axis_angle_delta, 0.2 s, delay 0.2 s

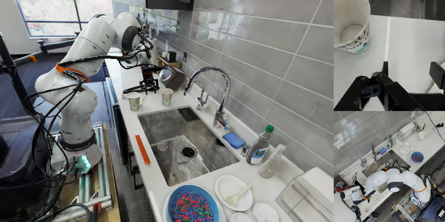R 439 428 79, 4 -49 -87, -100 -9 1, 64. Camera 129 -602 657, 33 76 -56, 93 -36 5

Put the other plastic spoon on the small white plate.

position: -2.8 0.9 0.9; rotation: 0.66 -0.04 -0.75 21.9; gripper: 4.8
